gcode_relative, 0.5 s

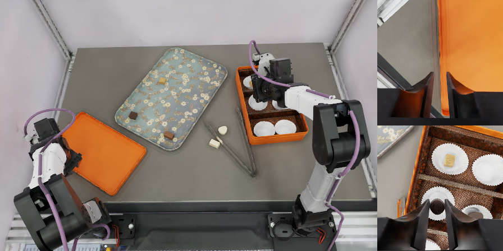R 457 -221 78, 67 22 -71, 33 -94 1, 27. L 186 431 54, 22 35 -91, 84 -55 -1, 23. Camera -166 6 951, 49 3 -87, 0 -100 -4

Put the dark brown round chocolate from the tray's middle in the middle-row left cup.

T1 G91 G1 X-0.1 Y-0.5 Z-5.0 A0.0 B0.0 C0.0 S20.1
T2 G91 G1 X0.0 Y0.0 Z0.0 A0.0 B0.0 C0.0 S22.2
